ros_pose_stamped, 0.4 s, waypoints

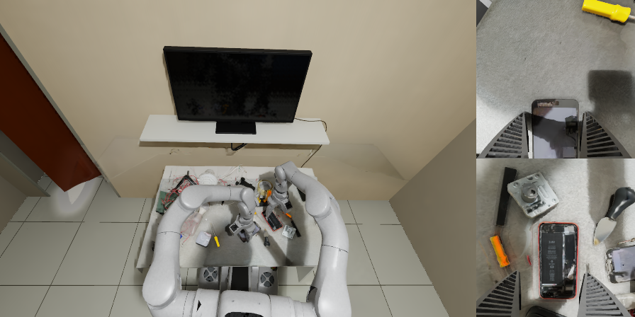R 557 -168 76, 0 0 -100, -53 85 0, 81. L 429 -3 18, -1 0 -100, 73 68 0, 75. Camera -78 30 1247, 66 3 -75, 8 -100 3
right_pose: {position: {x: 0.5572, y: -0.1681, z: 0.0763}, orientation: {x: 0.278, y: -0.961, z: 0.001, w: 0.002}}
right_gripper: {position: 0.0814}
left_pose: {position: {x: 0.4292, y: -0.0026, z: 0.0177}, orientation: {x: -0.398, y: -0.917, z: 0.001, w: 0.003}}
left_gripper: {position: 0.0748}

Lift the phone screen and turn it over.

right_pose: {position: {x: 0.5572, y: -0.1681, z: 0.0762}, orientation: {x: 0.278, y: -0.961, z: 0.002, w: 0.002}}
right_gripper: {position: 0.0821}
left_pose: {position: {x: 0.4286, y: -0.0028, z: 0.0161}, orientation: {x: -0.398, y: -0.917, z: 0.000, w: 0.003}}
left_gripper: {position: 0.0581}
